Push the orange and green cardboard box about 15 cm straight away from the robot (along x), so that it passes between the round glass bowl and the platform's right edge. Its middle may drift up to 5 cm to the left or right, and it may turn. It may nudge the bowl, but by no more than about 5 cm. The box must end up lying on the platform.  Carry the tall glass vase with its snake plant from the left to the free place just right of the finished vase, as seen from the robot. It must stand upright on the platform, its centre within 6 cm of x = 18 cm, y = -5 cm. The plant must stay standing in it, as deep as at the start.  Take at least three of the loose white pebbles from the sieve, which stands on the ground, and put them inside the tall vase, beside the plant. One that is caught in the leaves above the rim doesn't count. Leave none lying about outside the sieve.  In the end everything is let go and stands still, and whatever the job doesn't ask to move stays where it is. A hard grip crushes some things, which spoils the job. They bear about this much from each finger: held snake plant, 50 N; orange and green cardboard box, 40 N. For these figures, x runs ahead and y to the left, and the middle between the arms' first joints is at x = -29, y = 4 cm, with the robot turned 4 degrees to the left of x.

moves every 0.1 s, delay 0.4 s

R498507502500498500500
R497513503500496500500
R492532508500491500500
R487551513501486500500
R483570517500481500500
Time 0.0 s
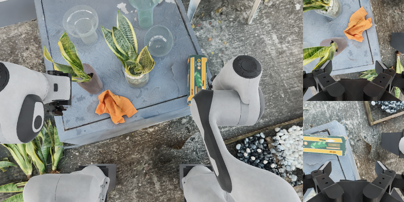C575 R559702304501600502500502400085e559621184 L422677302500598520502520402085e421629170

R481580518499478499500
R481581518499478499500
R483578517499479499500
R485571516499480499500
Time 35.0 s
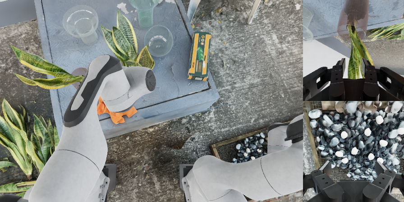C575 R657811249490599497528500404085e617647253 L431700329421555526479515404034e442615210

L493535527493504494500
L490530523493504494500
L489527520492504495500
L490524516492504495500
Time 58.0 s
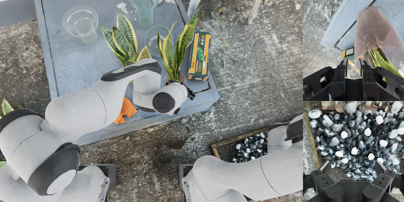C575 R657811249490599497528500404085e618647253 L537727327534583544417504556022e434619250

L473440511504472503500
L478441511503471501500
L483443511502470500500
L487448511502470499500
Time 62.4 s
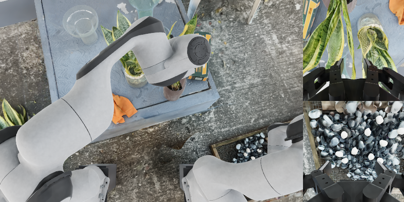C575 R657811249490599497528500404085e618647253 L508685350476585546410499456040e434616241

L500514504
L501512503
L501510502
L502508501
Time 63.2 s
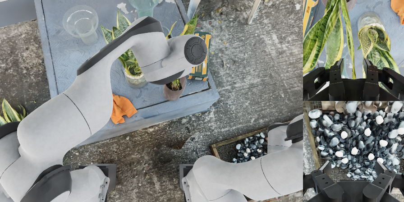C575 R657811249490599497528500404085e618647253 L507689352476585546410499456040e433616244

L502505499
L502503499
hold
hold
hold
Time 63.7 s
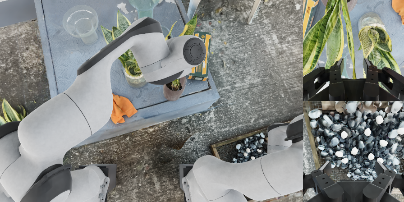C575 R657811249490599497528500404085e618647253 L507690352477585547410499457040e433616244

hold
hold
hold
hold
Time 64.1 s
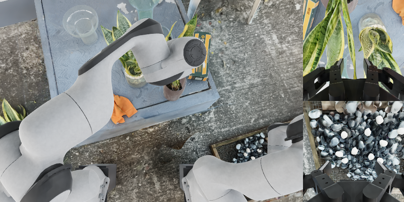C575 R657811249490599497528500404085e618647253 L508691352477585547410499457040e433617244

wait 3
L499499501500500500460
L499499501500500500460
L500499501500500500461
L500499500500500500475
L500499500500500500490
L499499500499500501494
L499499500499500501494
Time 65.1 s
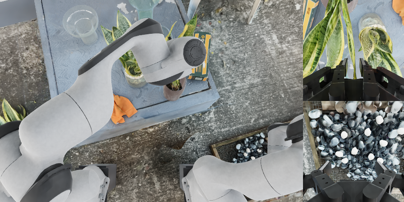C575 R657811249490599497528500404085e618647253 L507691352477585547410499457025e433617244

L499499500499500501494
hold
hold
hold
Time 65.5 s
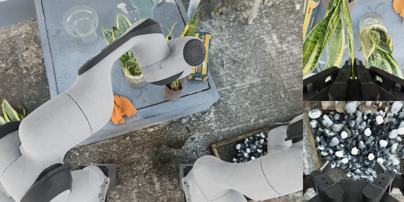C575 R657811249490599497528500404085e618647253 L508691352477585547410500457006e433617244

hold
hold
hold
hold
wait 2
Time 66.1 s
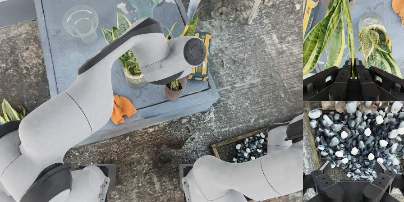C575 R657811249490599497528500404085e618647253 L507691352477586546410499456005e433617244

L500499498502502499495
L499499497503504499495
L498499494506506498495
L495499491508507497495
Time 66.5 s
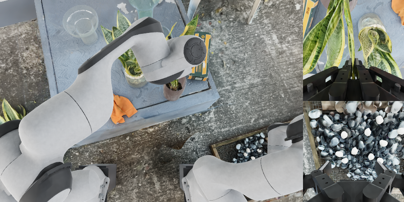C575 R657811249490599497528500404085e618647253 L507691352477586546410499457005e433617245

L488498487510507497495
L482497483511506498495
L478497482511506498495
L477497482512505498495
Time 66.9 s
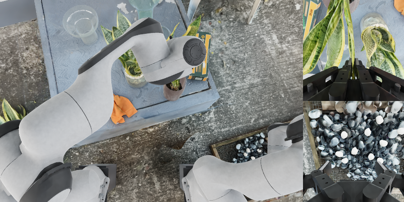C575 R657811249490599497528500404085e618647253 L510691353480585548408501461005e434616243

L475497483512505498495
L475498484512505498495
L475498484511505497495
L475498484511505497495
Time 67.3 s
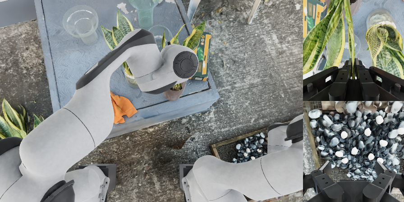C575 R657811249490599497528500404085e618647253 L511691351488583555405506470005e435615235

L475498484511505497495
L475498485511505497495
L475499485510505497495
L475499486510504497495
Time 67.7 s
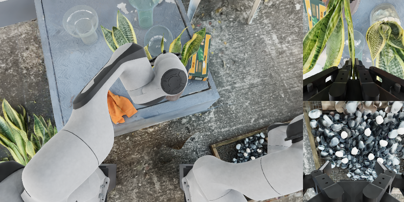C575 R657811249490599497528500404085e618647253 L510690348497577564402511481005e437614222

L476500486509504497495
L476500487509504497495
L477501488509503498495
L478501488509503498495
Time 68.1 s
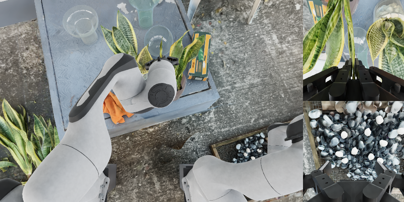C575 R657811249490599497528500404085e618647253 L508690345505572569402516491005e438614214

L478501489508502498495
L477502490508501498495
L476503490507501497495
L476504491507501497495
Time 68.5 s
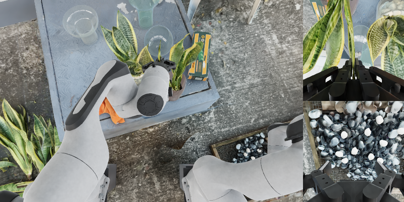C575 R657811249490599497528500404085e618647253 L507690343512567573402519499005e439615210

L476504491507501497495
L477504491507500497495
L477505491507500497495
L478505490507500497495
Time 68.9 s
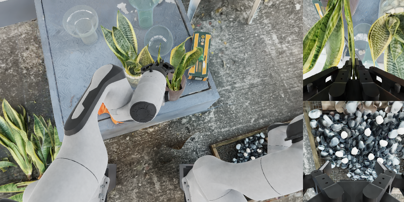C575 R657811249490599497528500404085e618647253 L507690341517563575402520506005e439615207

L478505490507499497495
L478505490506498498495
L479505492505497498495
L480505493504496499495
